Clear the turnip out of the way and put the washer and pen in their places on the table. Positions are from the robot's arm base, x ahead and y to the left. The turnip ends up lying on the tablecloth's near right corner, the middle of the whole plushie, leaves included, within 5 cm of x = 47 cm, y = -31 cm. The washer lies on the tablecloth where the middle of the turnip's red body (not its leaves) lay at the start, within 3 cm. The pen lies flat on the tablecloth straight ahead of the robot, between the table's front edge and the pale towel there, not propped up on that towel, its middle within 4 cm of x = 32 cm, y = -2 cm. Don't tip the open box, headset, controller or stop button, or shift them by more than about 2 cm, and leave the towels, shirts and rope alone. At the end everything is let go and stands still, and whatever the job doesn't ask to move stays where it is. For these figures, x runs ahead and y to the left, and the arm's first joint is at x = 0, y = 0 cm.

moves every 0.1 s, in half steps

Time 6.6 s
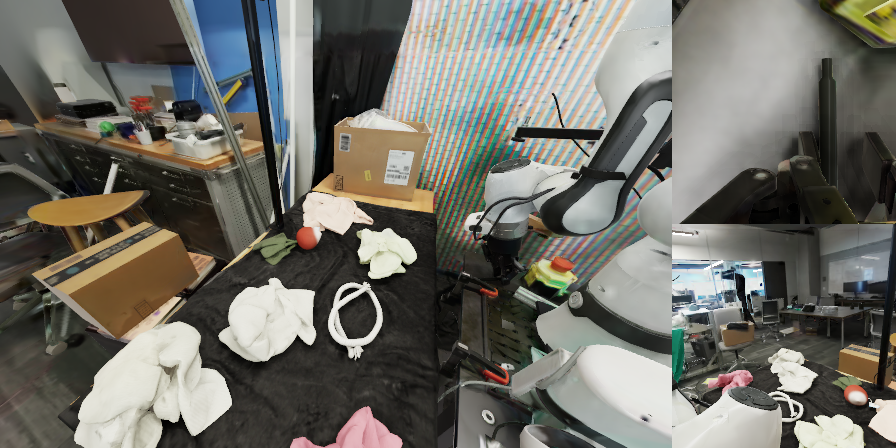C534 R627624355531594488510485402025e625454333

R503516509
R502514511
R500500500500500500500
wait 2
R500498500
R500496500
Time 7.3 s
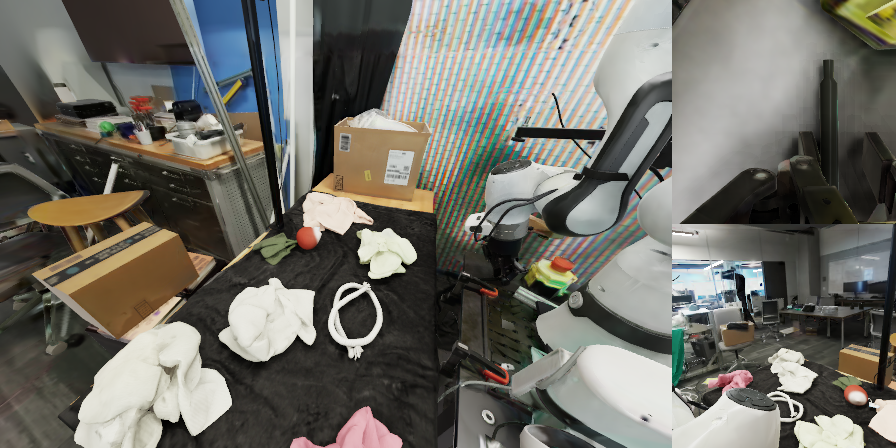C534 R627624355531595489510485402025e625454334

R501494498
R501492498
R501492498
R501492498500502500475
R501492498500502500475
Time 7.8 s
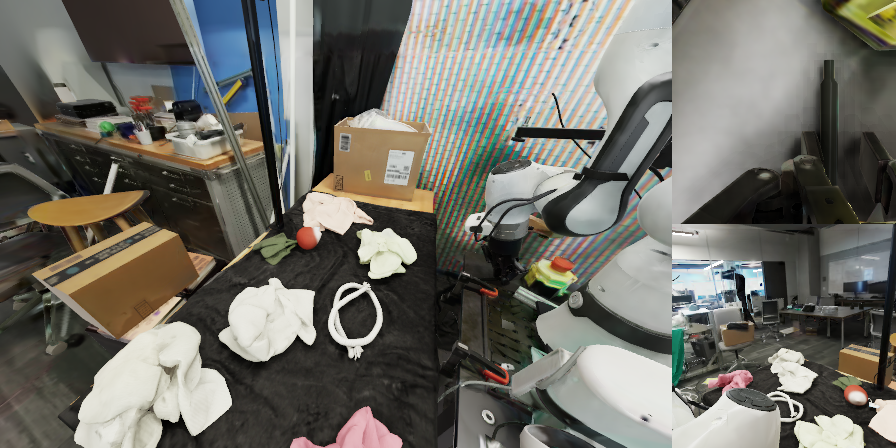C534 R628624355531595489511485402022e625454334

R501492498501504498478
R501492503503502499488
R501492503503502499493
R501494503503500499493
R502496501501500498493
